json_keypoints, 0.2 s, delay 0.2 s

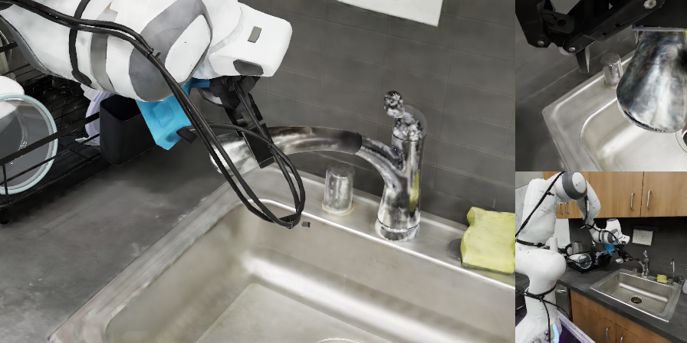R 679 11 181, 44 -1 -90, -53 -81 -25, 88. Camera -39 -451 698, 70 45 -55, 54 -84 0
{"arm": {"points": [627.1, 12.5, 288.7, 708.3, 55.0, 194.2, 650.4, -32.6, 167.2]}}

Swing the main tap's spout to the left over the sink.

{"arm": {"points": [644.3, 30.1, 293.5, 727.8, 69.6, 199.7, 661.6, -10.6, 169.5]}}
